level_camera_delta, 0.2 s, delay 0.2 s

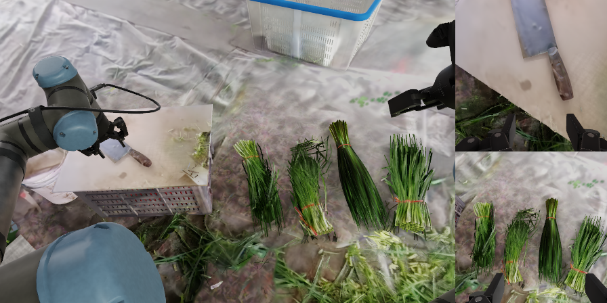R 329 442 406, -4 88 48, 99 -1 10, 88. L -414 616 500, -9 99 14, 83 0 56, 60. Camera 1046, -9 80 60, 99 11 0

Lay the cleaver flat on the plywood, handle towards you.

L486577585487474490499
